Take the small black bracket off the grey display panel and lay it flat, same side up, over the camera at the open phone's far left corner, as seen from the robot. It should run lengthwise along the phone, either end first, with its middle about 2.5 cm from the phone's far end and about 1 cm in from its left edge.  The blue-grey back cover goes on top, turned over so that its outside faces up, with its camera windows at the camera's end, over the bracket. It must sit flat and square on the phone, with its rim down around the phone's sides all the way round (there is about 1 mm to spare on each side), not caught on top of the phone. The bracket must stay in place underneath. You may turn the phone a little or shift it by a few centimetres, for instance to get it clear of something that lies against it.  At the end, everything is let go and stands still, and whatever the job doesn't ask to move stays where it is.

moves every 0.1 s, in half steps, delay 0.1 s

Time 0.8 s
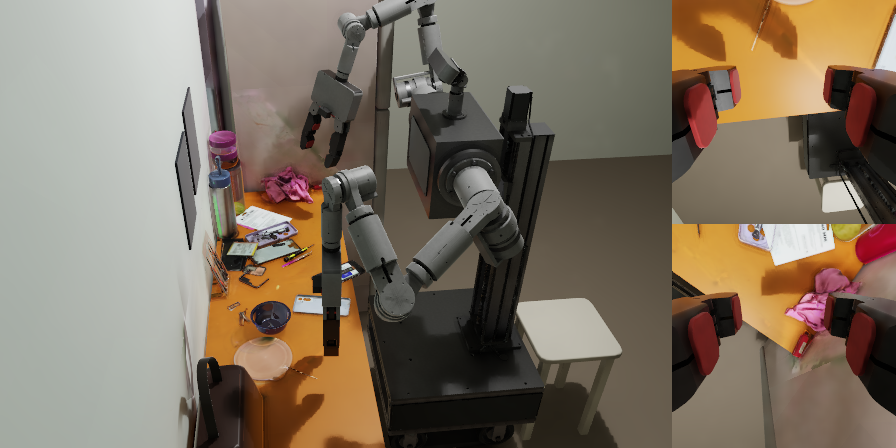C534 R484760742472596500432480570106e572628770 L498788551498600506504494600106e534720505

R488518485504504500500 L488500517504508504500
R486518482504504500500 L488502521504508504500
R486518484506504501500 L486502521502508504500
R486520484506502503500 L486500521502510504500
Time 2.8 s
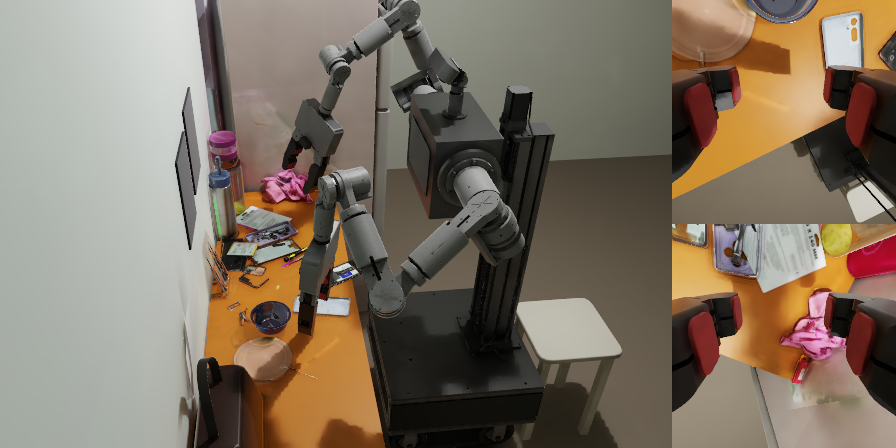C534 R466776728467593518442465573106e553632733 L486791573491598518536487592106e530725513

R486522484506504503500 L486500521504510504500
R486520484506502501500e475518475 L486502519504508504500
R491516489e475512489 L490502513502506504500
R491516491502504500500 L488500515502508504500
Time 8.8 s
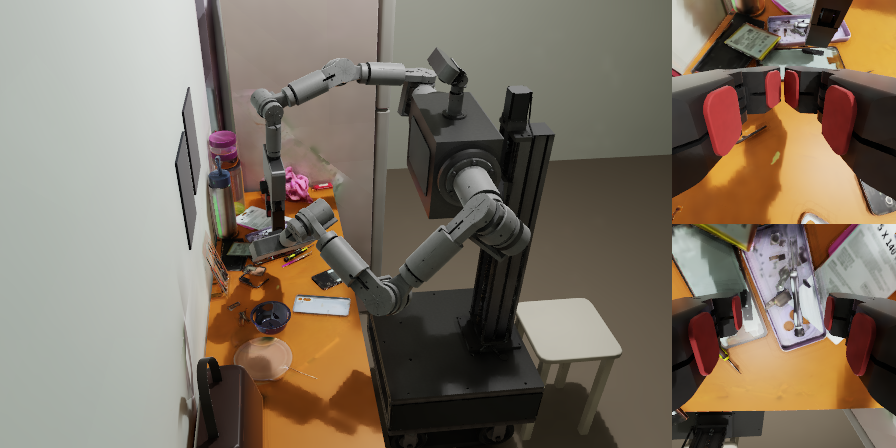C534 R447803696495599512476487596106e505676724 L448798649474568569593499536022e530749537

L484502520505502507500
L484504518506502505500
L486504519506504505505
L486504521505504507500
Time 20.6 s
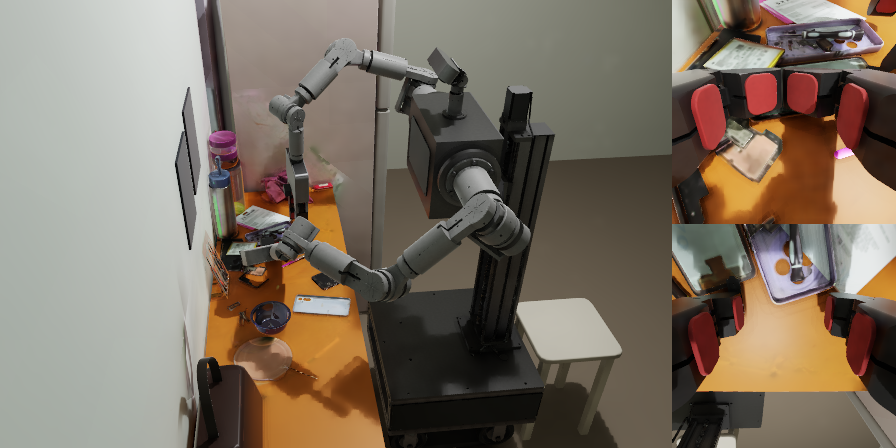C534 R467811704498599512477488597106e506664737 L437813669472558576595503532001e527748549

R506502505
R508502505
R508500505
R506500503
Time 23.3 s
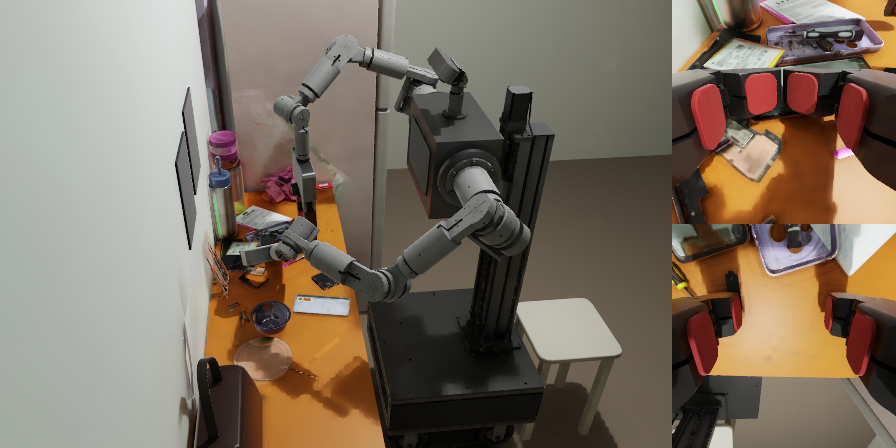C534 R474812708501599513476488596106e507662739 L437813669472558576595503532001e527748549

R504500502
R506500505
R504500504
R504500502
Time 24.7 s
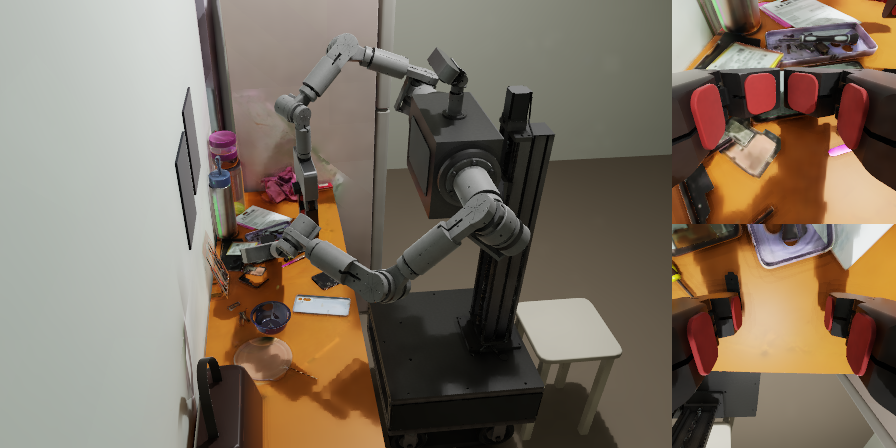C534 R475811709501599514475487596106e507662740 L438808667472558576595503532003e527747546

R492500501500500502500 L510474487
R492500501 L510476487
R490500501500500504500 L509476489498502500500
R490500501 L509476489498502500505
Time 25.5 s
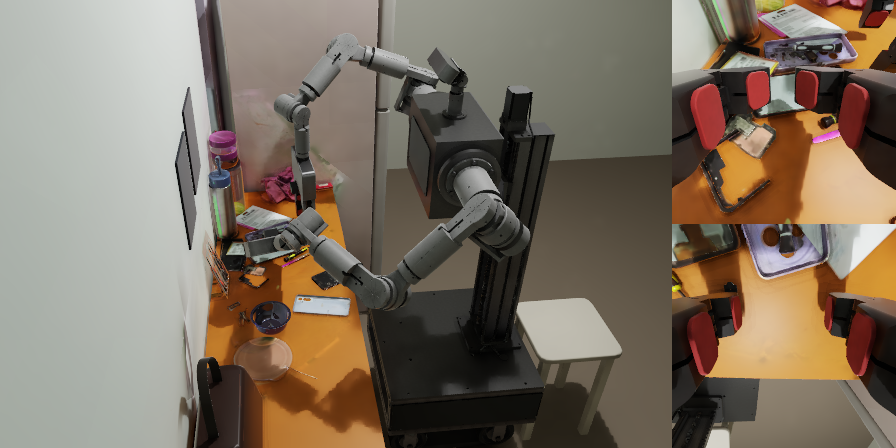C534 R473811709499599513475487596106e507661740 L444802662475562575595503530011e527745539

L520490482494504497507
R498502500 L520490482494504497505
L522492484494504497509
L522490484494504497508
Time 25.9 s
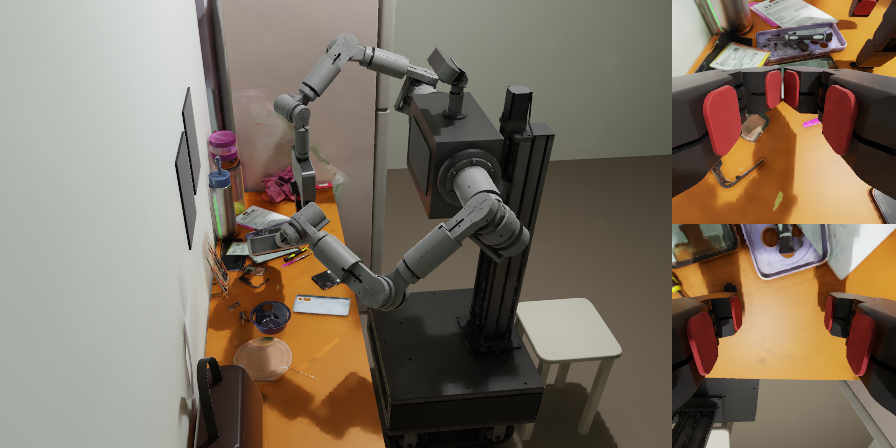C534 R473812710499599513475487596106e507662740 L447801659478565573596503527018e526743537

L518492486494504497500
R500502500 L517494488494504497511e498496504
L522496486492504497513e497496506
L522498482492504497500
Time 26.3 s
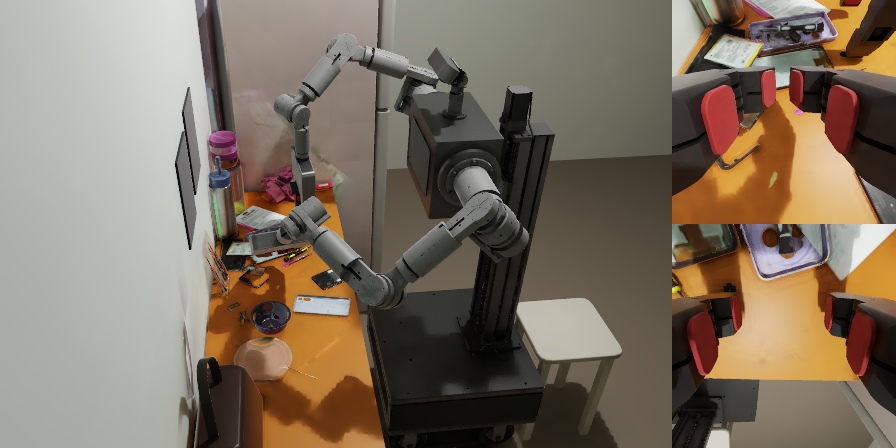C534 R473812709499599513475487596106e507662740 L451800655481569570597502525013e525740536

R500502498 L522498482492506497511
L522498484492506497509
R500502500 L522498484490504497500
L524498485490504497506
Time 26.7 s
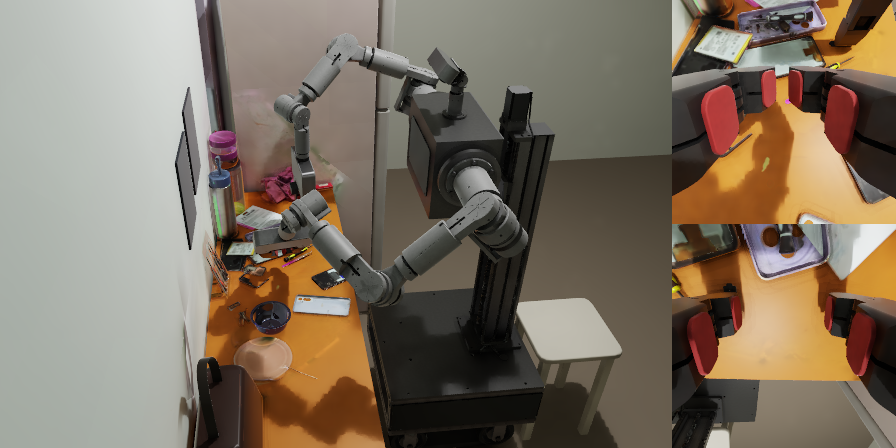C534 R473812709499599513475487596106e507662740 L456800652485574566598501521010e524738536

L519496488494504497519
R502502500 L518496486494504497510
R506502499498502500500 L522498484492504497516e497496508
R506500499 L522498484492506497500e497496510
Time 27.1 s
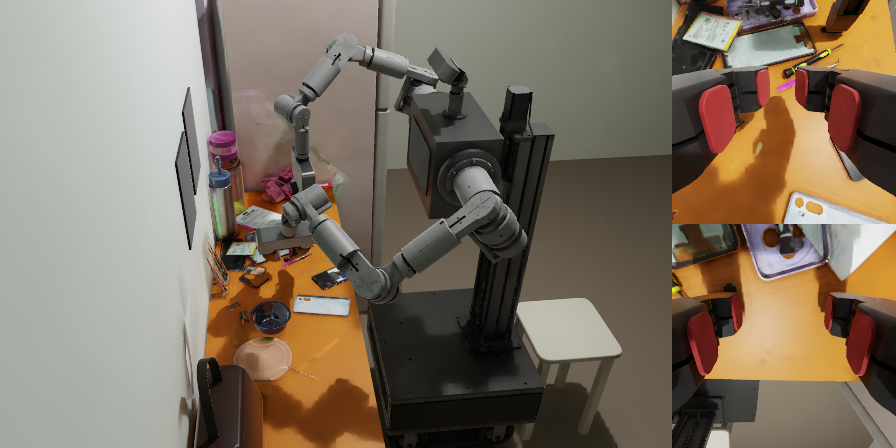C534 R473812709499599513476487596106e507662740 L460800648489578562598500518025e523735536

R506500501 L522498484492506497512
R508502499 L524498485492504497500
R506502499 L524498485492504497500
R506500499500502500500 L524498485492506497511
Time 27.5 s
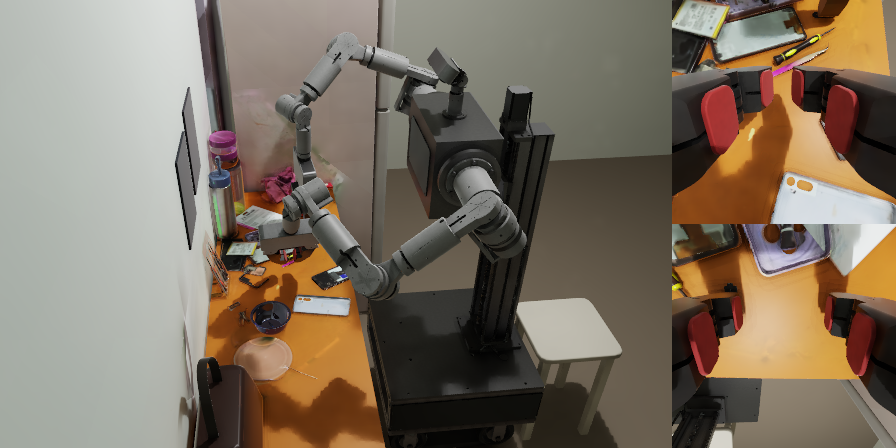C534 R474812709499599512477488597106e508661741 L466800644493582557599499514031e521732537

R506500499 L519498488492504497500
R508500499 L517496488492504497528
R508500499 L522496486492504497510e496500514
R508500499 L522498484492504497505e498502514
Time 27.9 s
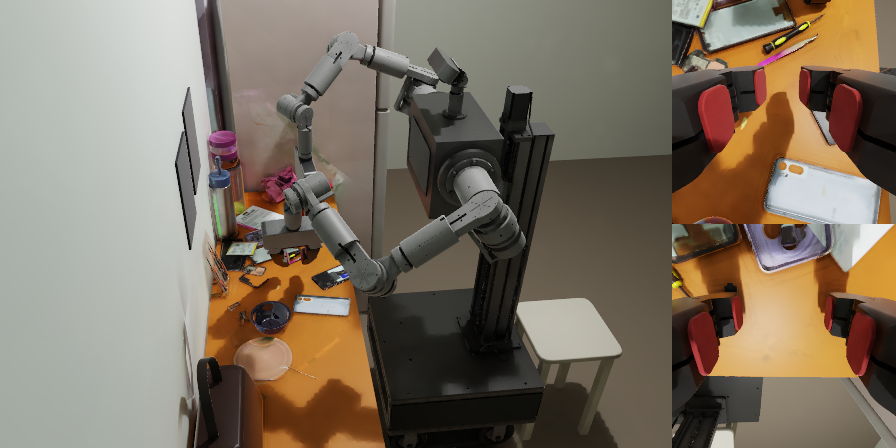C534 R475812709499599512477488597106e508660741 L469799641496585553599498511046e520730538

R506500501 L522498484492506497511
R506502499500502500500 L524498483492506497500
R508502499 L524498485492504497511
R508500499 L522498484492504497500
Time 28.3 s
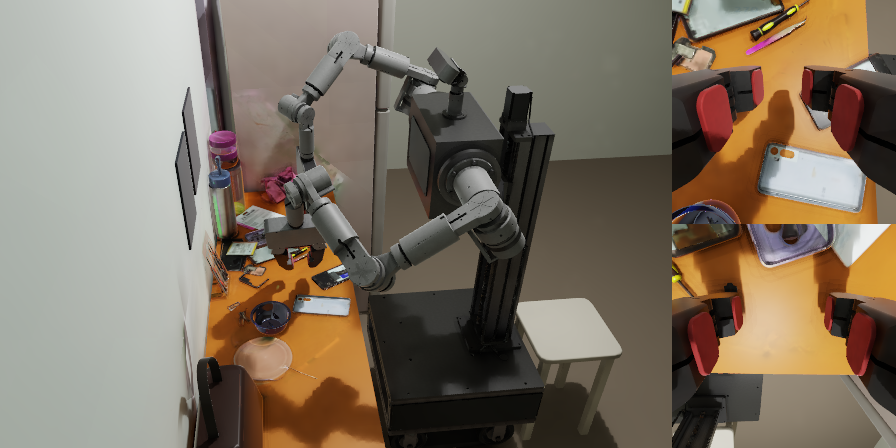C534 R477812709499599512478488597106e509660740 L474800637500588548600496508056e520729540

R506500499 L517498488494504497500e498500516
R506500499 L519498488494504497529e498504520
R506500499500502500500 L522498486492504497510
R508500501 L524498485490506497500
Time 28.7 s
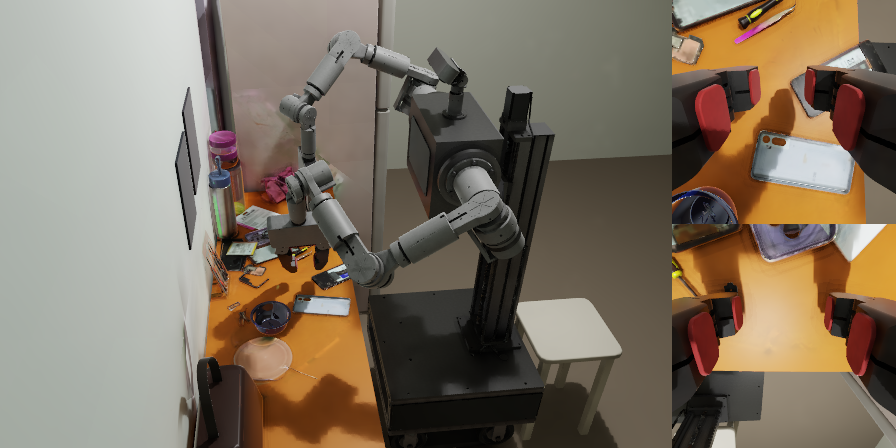C534 R478812709499599513479488597106e509659740 L479799634503590543600494504063e519728542

R508502499 L524498485492506497513
R508502499 L522496484492504497500
R506500499500502500500 L522498482492504497508e498500518
R506500499 L522498484492506497500e498502522
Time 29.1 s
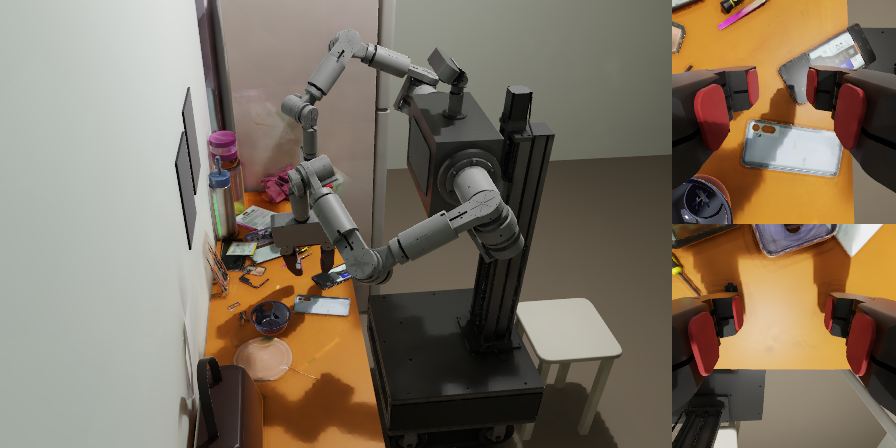C534 R479812709499599512480488597106e510658740 L483799631506593537600493502069e518726544

R506500499 L519498488492504497500
R506500499 L519498488492504497525
R508500499500502500500 L522498484492504497511
R508502499 L524498485492506497505
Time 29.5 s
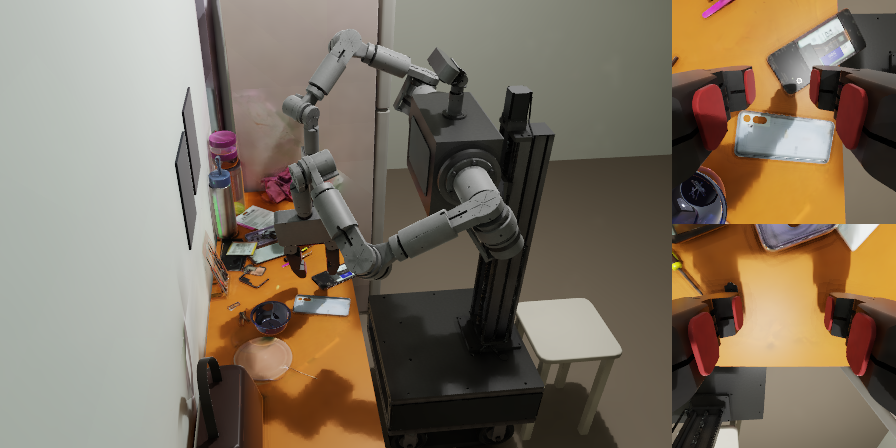C534 R481812709499599513480488597106e510658740 L487799628510594532600490499080e517725547

R508502499 L524498485492506495505
R506500499500502500500 L524498485492504495500
R506500499 L522498482492504497510e500504518
R508500499 L522498484492506497500e500506520
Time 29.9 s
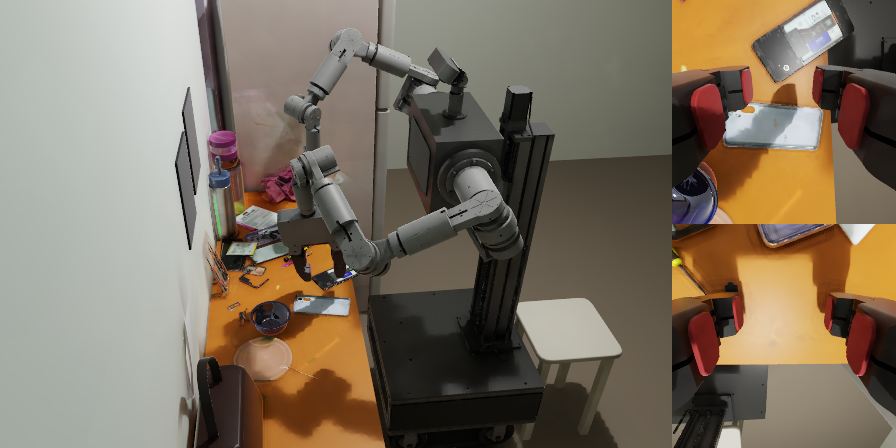C534 R482812708500599513482488598106e511657740 L492799624513596526599487496081e517724549

R508500499 L517498488494504497500
R506500499500502500500 L519498488494504497525
R506502499 L522498486492504497511
R506502499 L524500485490504497500
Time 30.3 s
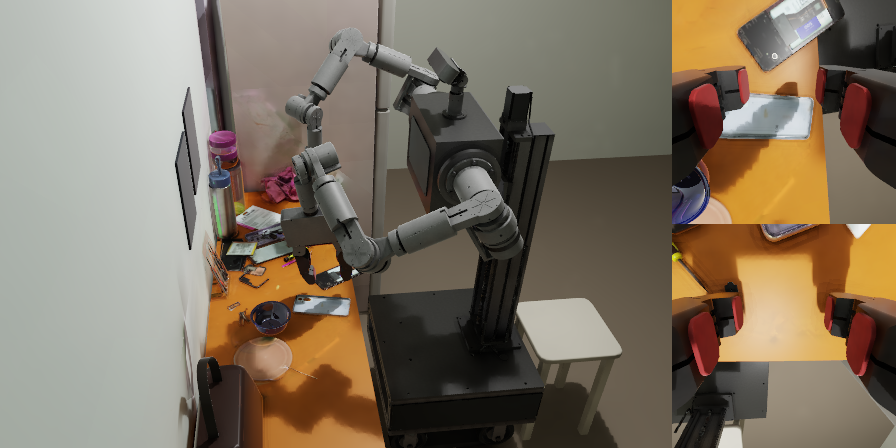C534 R483812708500599513483488598106e511657739 L497799621516597520599485493087e517724551

R508500497500502500500 L524498485492506497510
R508500497 L524498485492506497500
R508500497 L522498484492504497505e500504518
R506500499 L522498484492504497500e502506520
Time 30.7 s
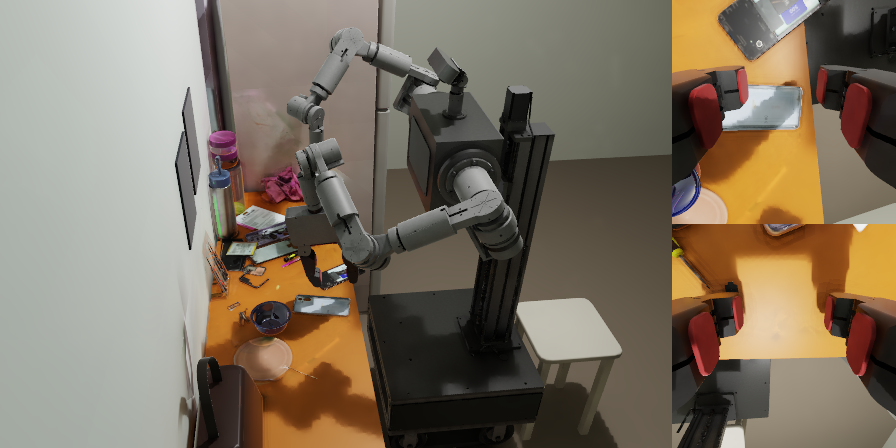C534 R485812708500599513483488598106e512656739 L501798617519597514598482491096e516723554

R506500499500502500500 L518498486492504497500
R506502499 L520500486492504497523
R506502499 L522500486492504497512
R506500497500502500500 L524498485492506497506
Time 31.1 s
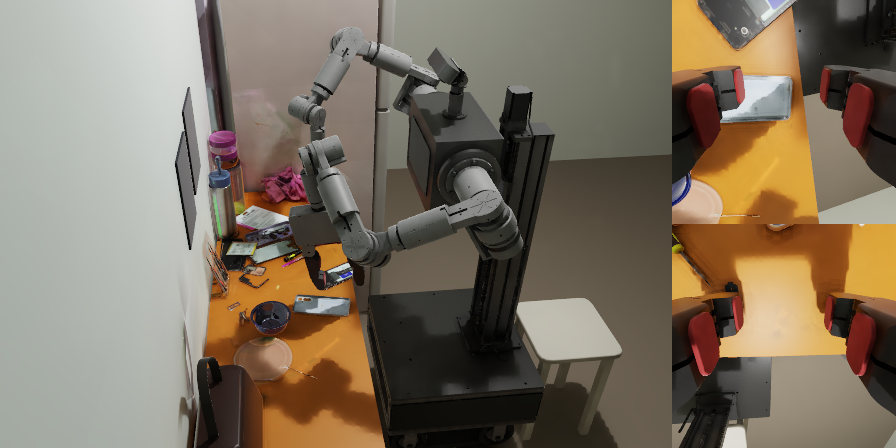C534 R486812708500599512485488598106e512656739 L505799614521597508597479489106e516723556

R508500497 L524498485492506497500
R508500497 L524500485492504497500
R506500499500502500500 L524500485492504497500
R506500499 L524498485492506497500
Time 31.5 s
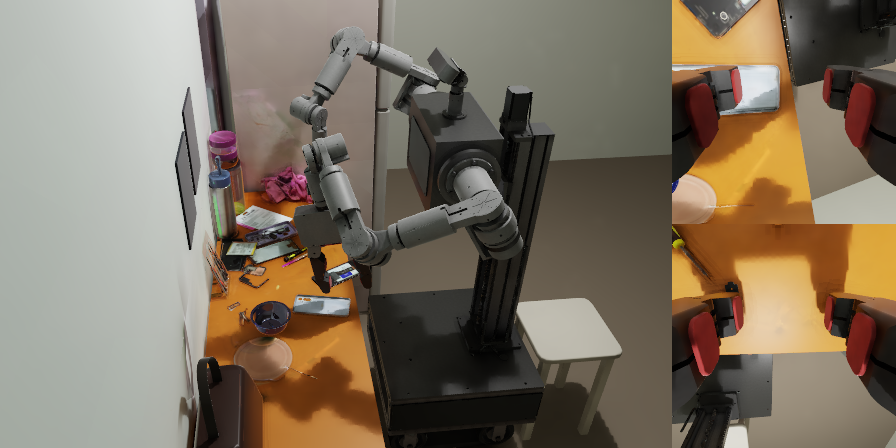C534 R487812707500599513486488598106e513655738 L510798610523597501596477487106e516722558

R506500497 L519498488492504497500
R513500493500502500500 L509498495
R521502490500506500500
R524502487500506498500
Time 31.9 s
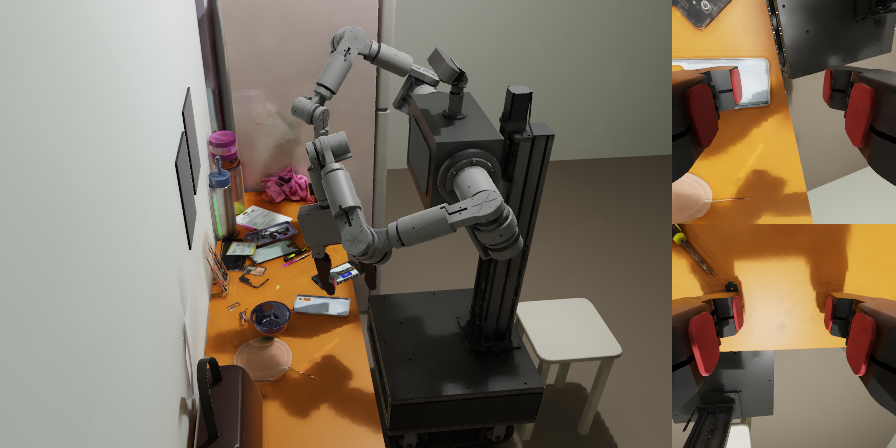C534 R490812706500599513488488598106e513655737 L513798609525597497596475486106e516722560

R522500486500504500500
R513500491
R513500493500502500500
R513500489500504498500
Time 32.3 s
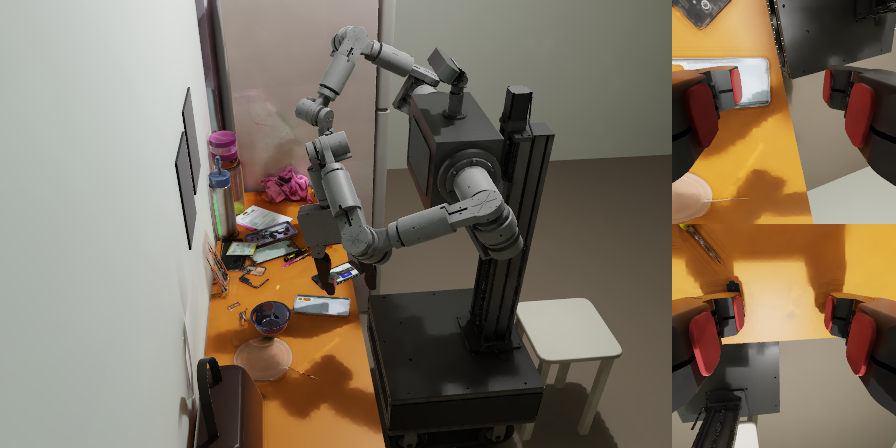C534 R493812704500599513490488599106e515654735 L513798609525597497596475486106e516722560

R513500491
R513502491500502500500
R513502491500504500500
R513500491
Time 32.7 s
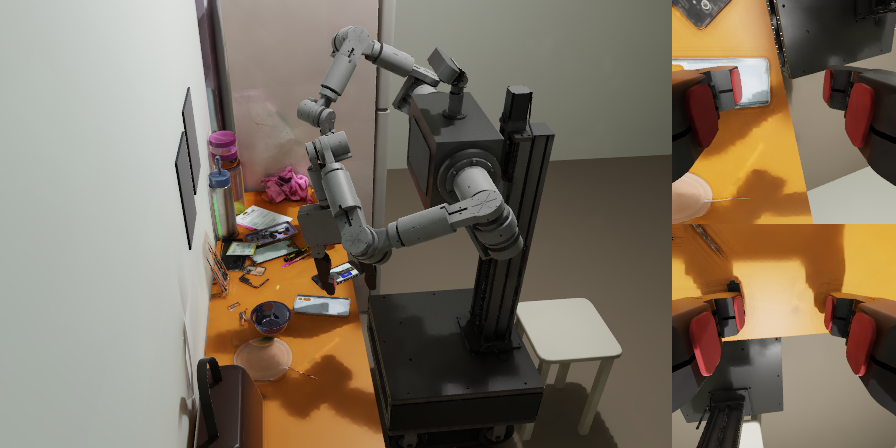C534 R495812702501599513493488599106e515654734 L513798609525597497596475486106e516722560

R509500493
R509500495500502500500
R511500495
R511502495
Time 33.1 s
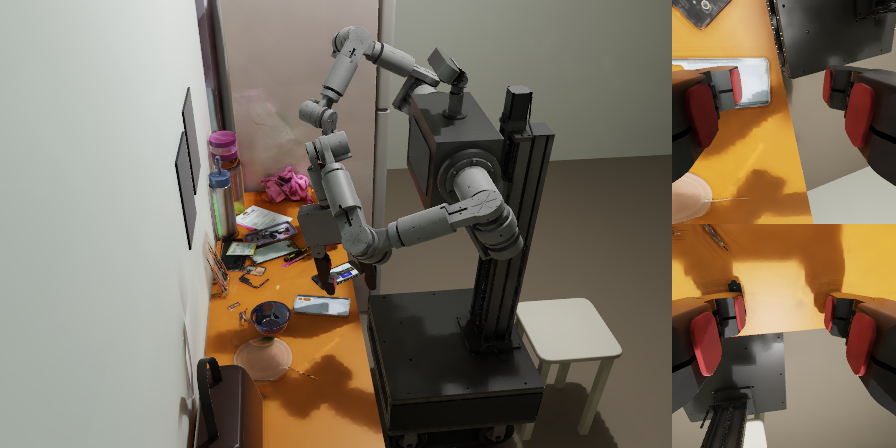C534 R497812701501599513494487599106e516653732 L513798609525597497596475486106e516722560

R508502497500502500500
R506500497
R508500497
R508500499
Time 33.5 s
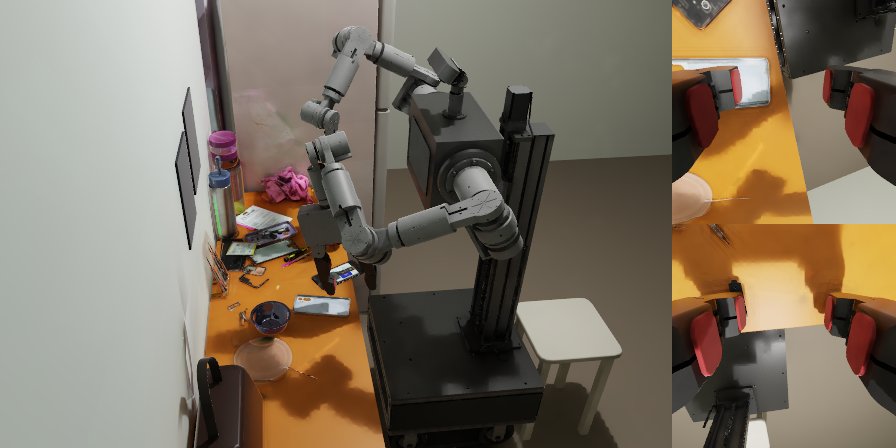C534 R499812701501599513495487599106e517653732 L513798609525597497596475486106e516722560

R506500499
R506500499
R506502499
R506502499500502500500
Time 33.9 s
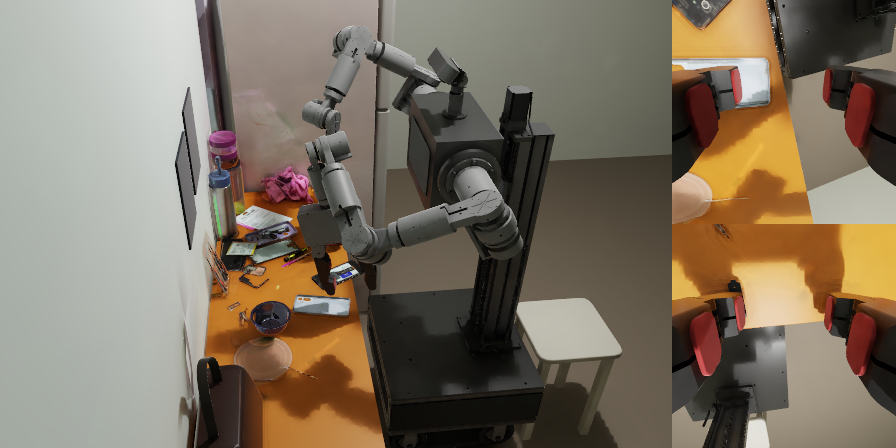C534 R500812701501599513495487599106e517653731 L513798609525597497596475486106e516722560

R504500498
R506500499
R506500499e493504505
R506500499e491504507
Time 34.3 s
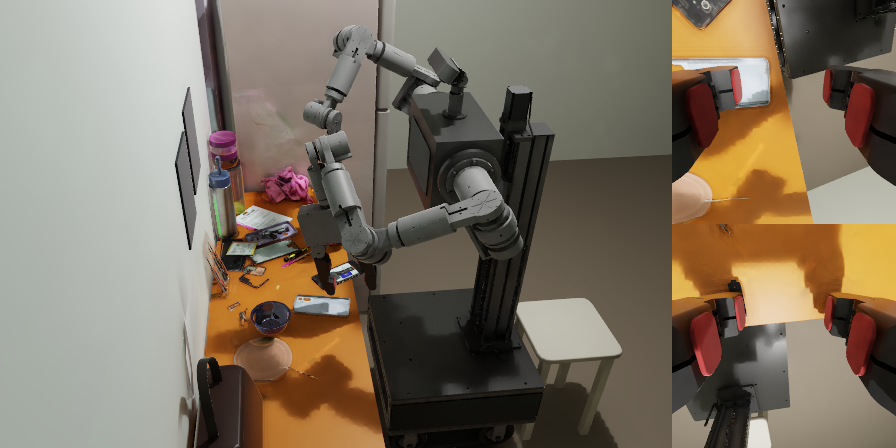C534 R501812700501599512496488599106e517653731 L513798609525597497596475486106e516722560

R506502499
R504500500
R506500501
R506500499
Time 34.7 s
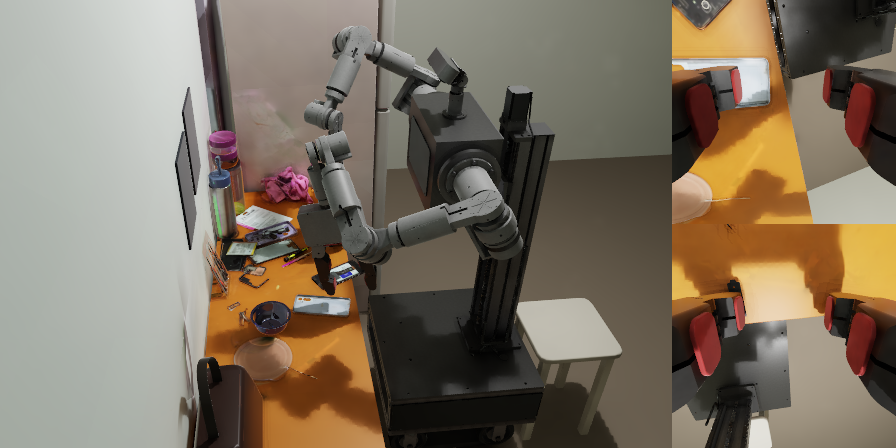C534 R502812700502599512496488599106e517653732 L513798609525597497596475486106e516722560

R504502498
hold
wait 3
L508510497
L519518496
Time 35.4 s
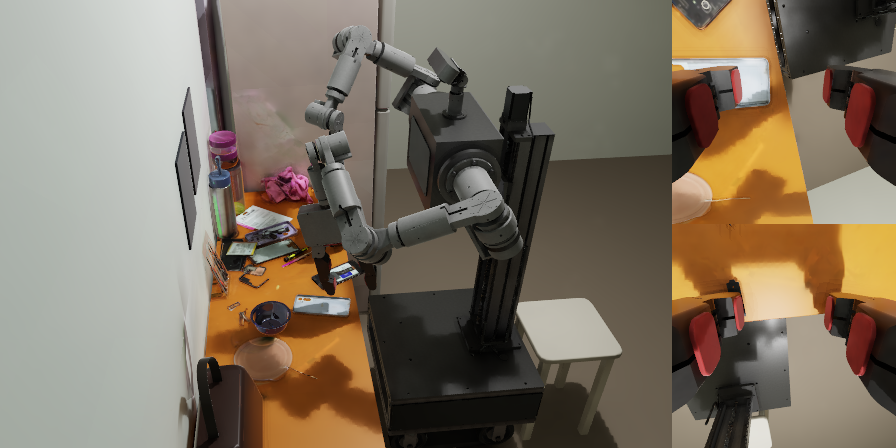C534 R502812700502599512496488599106e517653732 L513798609524597498596476486106e517723559

L523520497
L521520494
L521520494
L521520496
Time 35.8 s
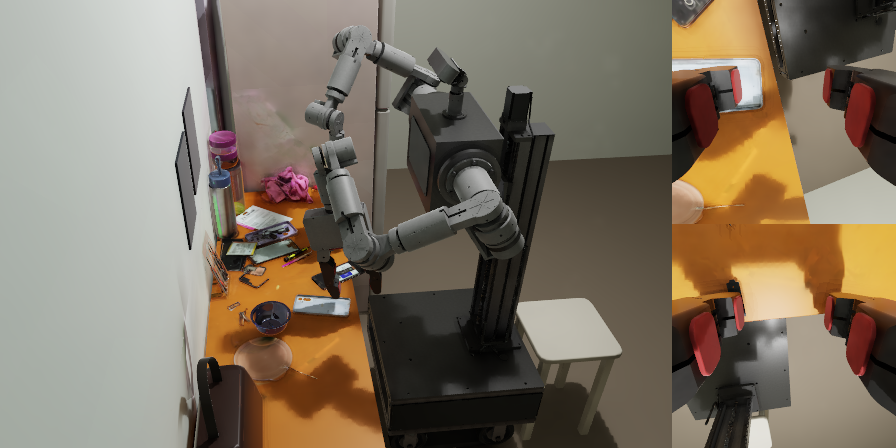C534 R502812700502599512496488599106e517653732 L517802608524597498596476486106e517727558

L521520496
L515516496
L510520497
L508524497
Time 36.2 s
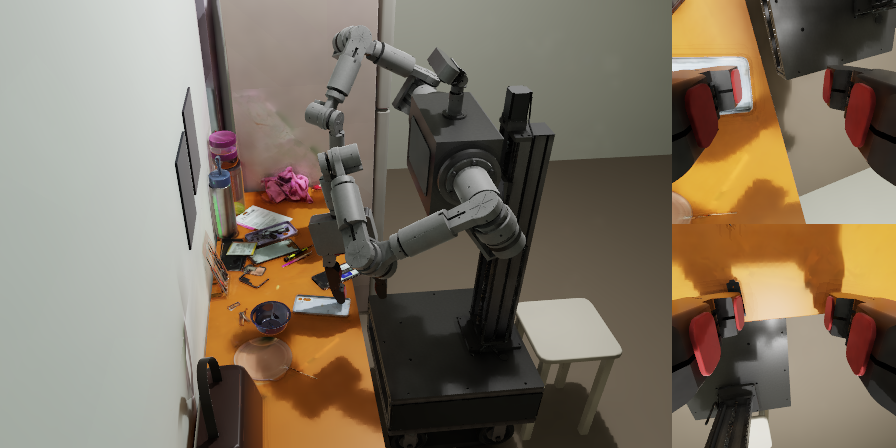C534 R502812700502599512496488599106e517653732 L521806607525597497596475485106e519731556

L508522499
L516512500
L524506501500500498500
L516504500
